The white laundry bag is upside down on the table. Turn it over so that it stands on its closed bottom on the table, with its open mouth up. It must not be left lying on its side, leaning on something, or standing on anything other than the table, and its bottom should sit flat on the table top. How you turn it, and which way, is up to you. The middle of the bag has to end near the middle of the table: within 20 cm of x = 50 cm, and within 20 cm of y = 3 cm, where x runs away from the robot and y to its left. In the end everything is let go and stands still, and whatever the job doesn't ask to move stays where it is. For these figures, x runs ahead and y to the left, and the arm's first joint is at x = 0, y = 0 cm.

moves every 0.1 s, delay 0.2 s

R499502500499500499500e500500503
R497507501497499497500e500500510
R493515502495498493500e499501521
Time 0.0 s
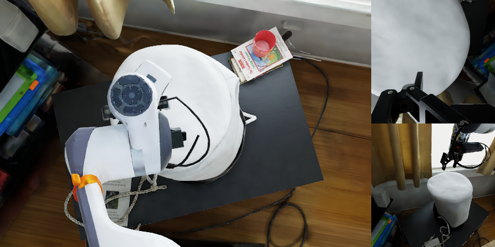C581 R468770298492599510402494480088e498675179

R489524503492497487500e496503535
R486532506490497481500e492506549
R485539511489498476500e485510561
R485544517491498471500e476516570
R486547524494498466500e466523574
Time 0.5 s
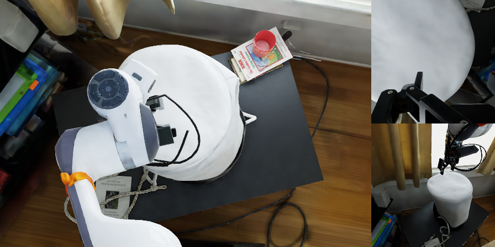C581 R465778297507600503403508475088e495676187

R486546530499497462500e454530573
R484542537505496458500e443537568
R481535542511495457500e434544559
R476527546517494457500e429549549
R471517548523493460500e428552537
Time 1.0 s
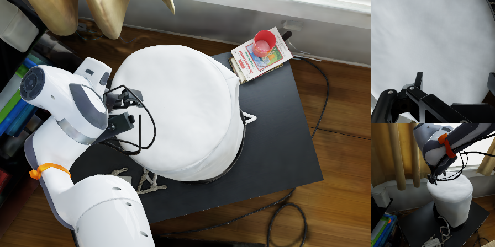C581 R459796304550586505419549469088e482684208

R466508547526492463500e430553526
R462500544527491468500e436551516
R461494538526491474500e445546509
R466491531523492480500e456539504
R476490522518495486500e469528501
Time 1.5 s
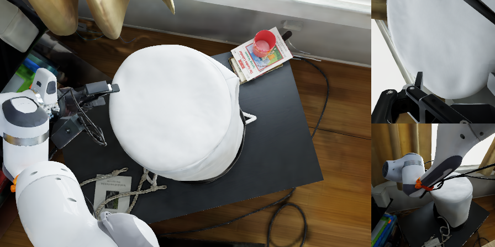C581 R448802317577556532448583479088e462698218

R487490515511498491500e482518501
R496490510507500495500
R500490508504501497500
R502491506504501498500
R501492504503501498500
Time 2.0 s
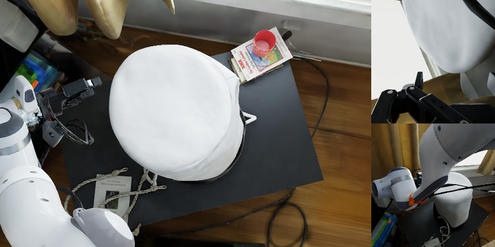C581 R440802322580539544461591489088e452707218

R501494502503500498500
R501495501
R500497500
hold
hold
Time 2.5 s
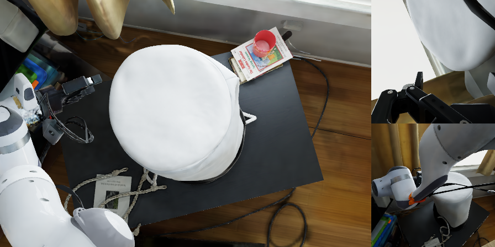C581 R440800323581537545462592492088e452707218

hold
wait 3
R505513499
R510526498
R515538497
R518545496
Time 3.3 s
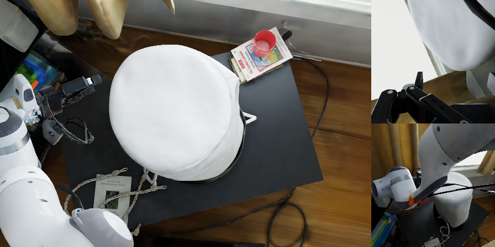C581 R440800323581536545463593493088e451708218

R518547497
R519545498
R520541498498499502500
R522537497498499503500
R524532496498499503500
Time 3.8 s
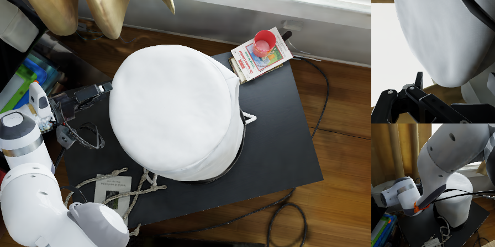C581 R447815321583533545466594494088e449713221

R524529496498499504500
R520526496498499504500
R516525496498499504500
R510525497498499504500
R505526497498498504500
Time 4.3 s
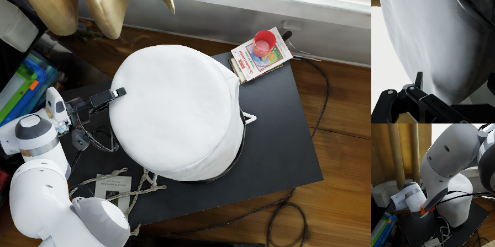C581 R454824321583533545466594494088e448716223

R503526498499498504500
R503527498499499504500
R502529498498499504500
R502534497498499504500
R497533497497498503500
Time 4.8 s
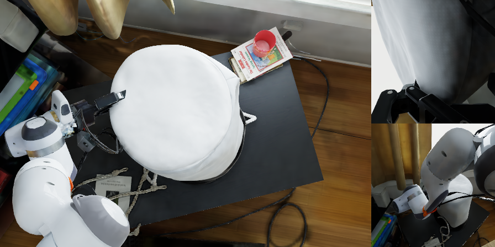C581 R456828321583532546466594495088e448718224

R491532498496496502500
R484531498495495501500
R479531499494493500500
R474531498493492499500
R471531498491490498500
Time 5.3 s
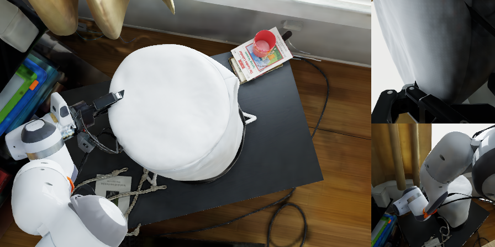C581 R454829321582530549469595494088e446719224

R468531498490490497500
R466531498489489496500
R460533499489490497500
R456534501489491497500
R466532500491495499500
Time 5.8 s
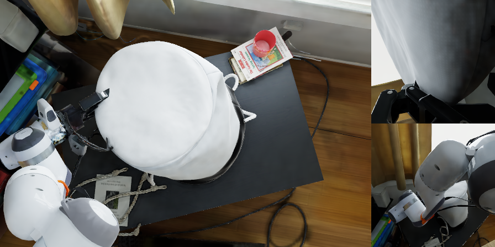C581 R442831322577526559477596487088e442724222

R465533502492496499500
R465535504493497500500
R470534504493498500500
R472538505499499502500
R474542506504500505500
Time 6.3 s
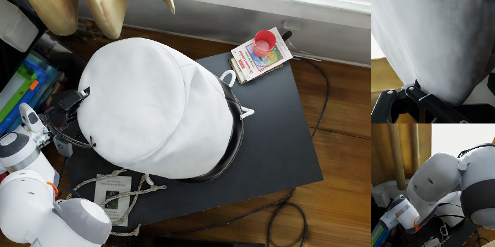C581 R427836324572527564481596481088e438732221

R485546503509503505500
R495549501513506505500
R505553494515507505500
R510554490515506505500
R511551483513503505500
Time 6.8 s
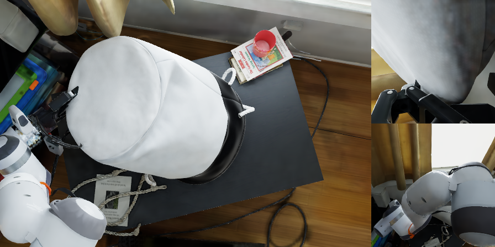C581 R419842326571521567478597492088e435744221

R509545478511500504500
R510539475506498499500
R511535475503496495500
R515535475500495491500
R520536476499494489500
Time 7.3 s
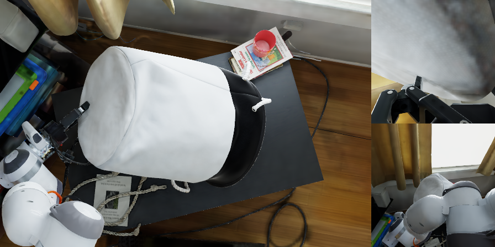C581 R422861318570513571476597506088e432760218

R519528482498496491500
R521529483497496490500
R522529483495495490500
R521527484495495490500
R520530486490494489500
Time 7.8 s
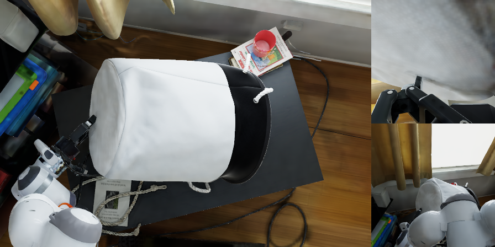C581 R427872312566506575487599503088e431768215

R518533488486492489500
R514536492481492488500
R511538493478493487500
R507538495477494488500
R504538496476496489500
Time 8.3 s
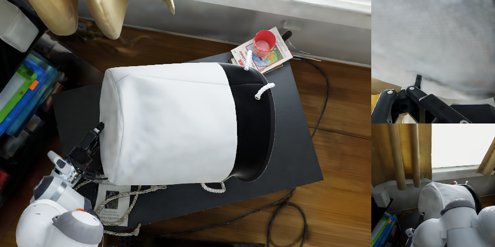C581 R432885307558506581502600491088e431774213

R503538497474497490500
R502537498474499490500e513502521
R502530500479500493500e513501521
R501528500481501494500
R501526500483501495500
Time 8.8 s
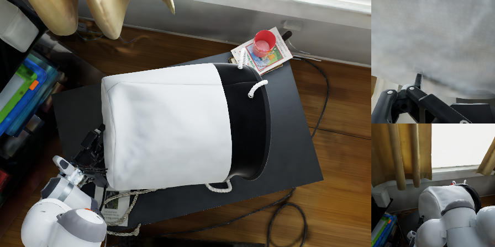C581 R432895306555516582516594471088e432776214

R500525499484501496500
R500524499486501497500
R500522499487501497500
R499520499488504501500
R497518499490507506500
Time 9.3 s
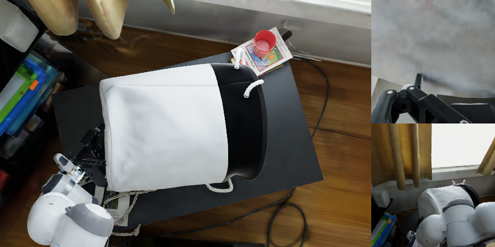C581 R431902306555524580522588458088e435778218

R496517499491509509500
R496515498491509510500
R499512497492508507500
R501510496493506505500
R502508495494505503500
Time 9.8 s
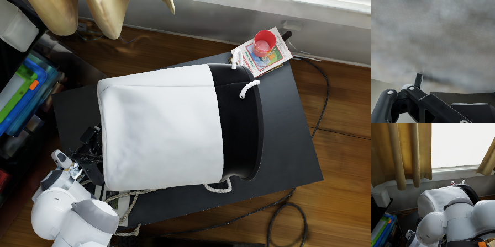C581 R429905307557531576515587453088e437779220

R502508494494505503500
R503508494494505503500
R503506496494504502500
R503503498496502501500
R502501499497501500500
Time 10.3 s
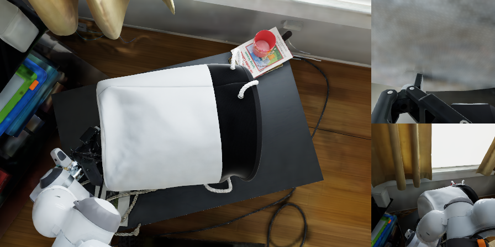C581 R429907306558535573511586450088e438779221

hold
R499499498
R499498498
R500499499
R501499499
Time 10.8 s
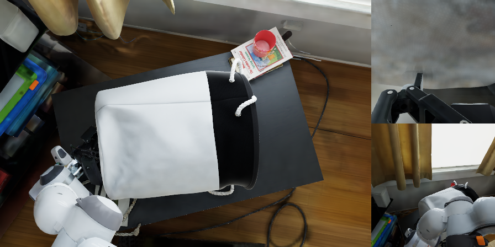C581 R430908306559537571510585448088e438779222

hold
hold
hold
hold
hold
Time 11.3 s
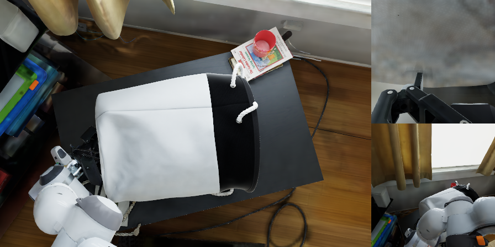C581 R430908306559537571510584447088e438779222

R499498500
R499498500
R499498500
hold
hold
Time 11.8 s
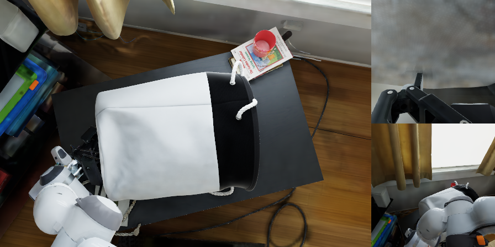C581 R430907306559537571510584447088e438778222

hold
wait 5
R487491498
R474482494
R467464492497502504500
R466450490494504506500
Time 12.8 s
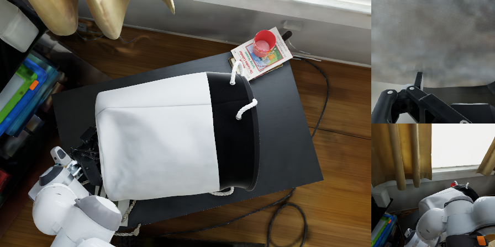C581 R429907305559537572511585448088e438776222

R476435491490506508500
R486426492487507510500
R496422493483508512500
R503420493481508513500
R507419493480508514500
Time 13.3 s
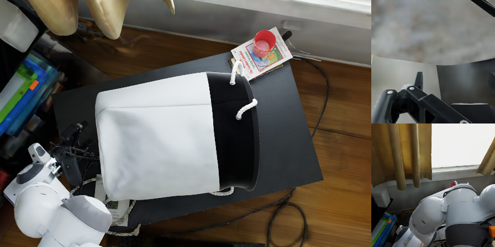C581 R416889304557546568500583444088e436759223

R508419492480508515500
R508419492481507515500
R507419492481506516500
R507419494482506516500
R508419496482506516500
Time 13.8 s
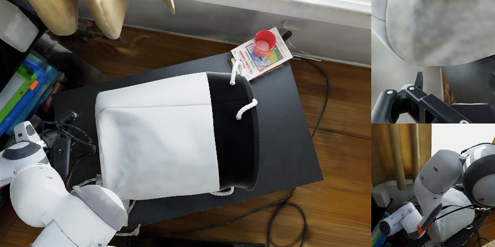C581 R415860305553568550479568430088e447726228

R511420499482505516500
R512420501483505516500
R518423504484504516500
R523424507484504515500
R531429510485504515500
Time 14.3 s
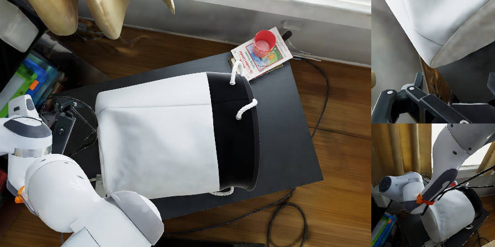C581 R418831304542586529460546421088e465702226

R537432513486503514500
R544436514487503513500
R547437514487503512500
R534455509490501508500
R518472504493499505500
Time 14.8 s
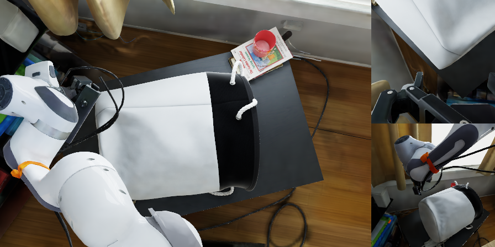C581 R430806309526596511446524419088e481690219

R503487500496498502500
R496496497496497501500
R496497498497497500500
R498496500497498500500
R499495503
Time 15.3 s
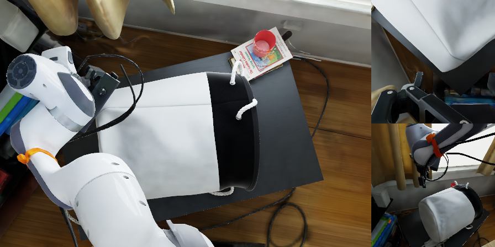C581 R437798311521598505444516419088e486686216

R500495505
R500496506
R499498505
R498501503
R497503502
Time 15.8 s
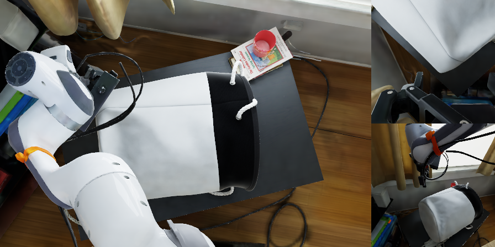C581 R437797311521598504445515418088e486686216

R498504501
R499503501
R500502501
hold
hold
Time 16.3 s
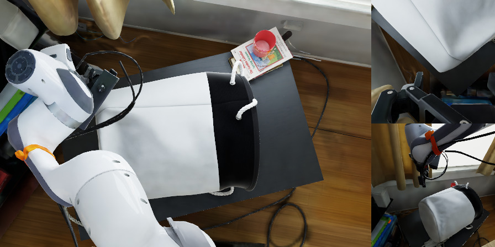C581 R436797311521598503445514418088e486687217

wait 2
R503500500e500499499
R509503500499500500500e501500500
R518507500497499499500e502500501
R531512500494498499500e503501503
R542518499491498499500e504502505
R552522497488497500500e506503507
R560525494487497501500e506503507
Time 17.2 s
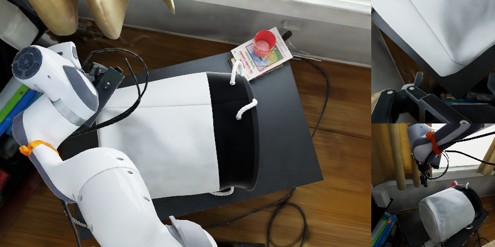C581 R441799312521598500446512417088e487687218

R567527491485496502500e507503508
R572528487484496503500e508503508
R576527483484496504500e508504508
R578526479484496506500e508504507
R579524475484495508500e508504507
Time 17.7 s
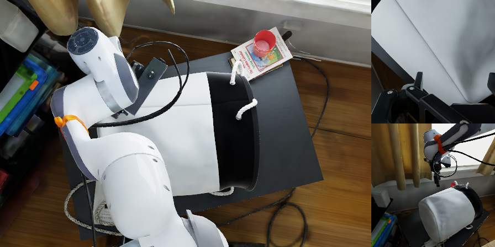C581 R466808311520596483448496415088e490689222

R580522471484495510500e508504507
R579520468485496512500e509504506
R577517465487497513500e509503506
R575514464489497515500e509503505
R572511462492497516500e508502504
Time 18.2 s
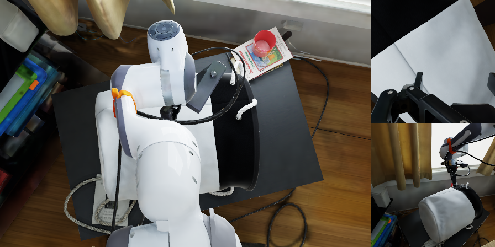C581 R501817303509592462454470417088e494691226

R568508461494497517500e507502503
R564505461497498517500e507501502
R560502462500498517500e506501501
R556499463502498517500e506500501
R551497464504498516500e505500500
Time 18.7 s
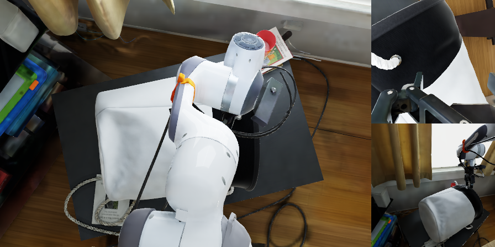C581 R530819290490588454464454419088e499693228

R547495466506499515500e504500500
R542494469507499513500e503500500
R538494472508499511500e502499499
R533494475509498510500e501499499
R528494477509498508500e500499499
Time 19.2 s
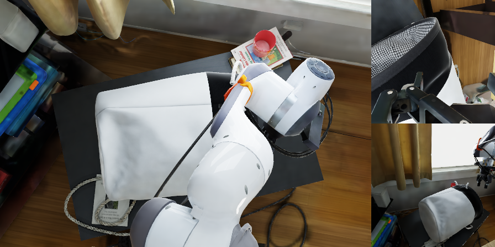C581 R548817280474587459473453416088e502693229

R524494480508498506500e499499499
R519495483507499505500e498499499
R513497486505499504500e498499499
R507499489504499502500e497499499
R503501492e496499499
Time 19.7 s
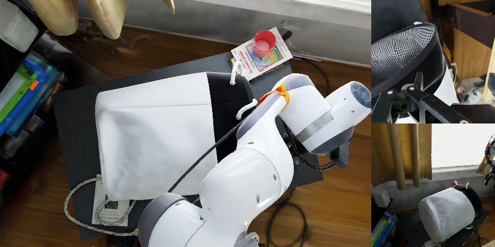C581 R559813274466588467479459411088e504693229

R500502494
R498503495
R498503495
R499503495
R500502495
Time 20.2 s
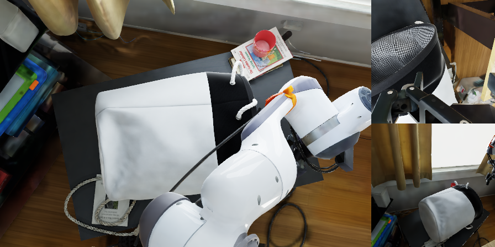C581 R561813273465588469481461410088e503693229

R501502497
R502501499
R502501501
R502501502
R501501502
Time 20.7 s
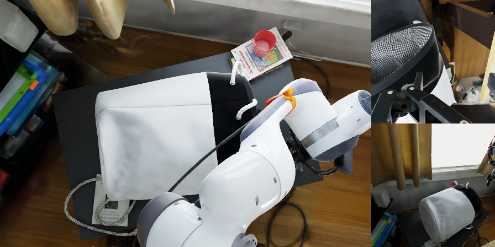C581 R560813271465588469480460410088e503693228

hold
hold
hold
hold
hold
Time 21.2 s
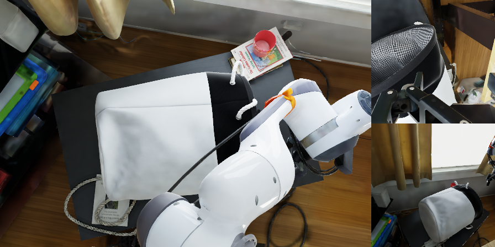C581 R561813271465589469480461410088e503694230

R501514500496500505500
R502529499493500510500
R503529498492500510500
R508537497489500513500
R509541498487499515500
R508532501489499513500
R509537501488499515500
